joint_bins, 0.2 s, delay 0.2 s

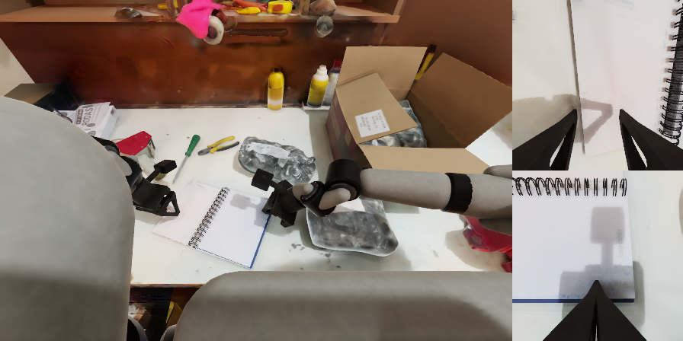R joints -42 46 -73 -124 42 40 -1, 383 35 29, 22 58 -79, 94 -34 1, 0. L joints -54 77 -71 -103 75 46 -16, 388 304 22, 10 -31 -94, -36 -90 25, 49. Torso joints 702. Base. Camera 63 60 517, 70 0 -72, 0 -100 0

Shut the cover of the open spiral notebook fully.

128 128 128 128 128 128 128 0 128 128 128 128 128 128 129 140 128 128 128 128
